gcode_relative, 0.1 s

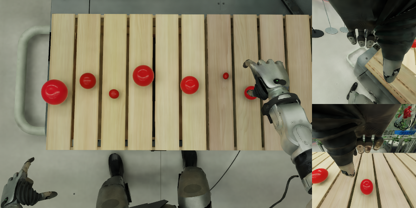R 297 -312 374, 4 11 -99, -100 3 -3, 54, tips -12 -71 136, -13 -143 139, 3 -89 86, 15 -87 85, 32 -94 83. L 123 238 302, 5 -57 -82, 84 47 -28, 93, tips -9 50 135, -13 165 126, 9 88 86, 22 90 84, 38 96 78. Camera 183 -59 1105, 12 -2 -99, -14 -99 1

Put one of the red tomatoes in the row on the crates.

T1 G91 G1 X-2.1 Y-1.2 Z-4.0 A-0.5 B0.5 C-0.2 S54.4
T2 G91 G1 X4.7 Y1.7 Z7.9 A1.2 B-0.4 C-1.3 S93.0
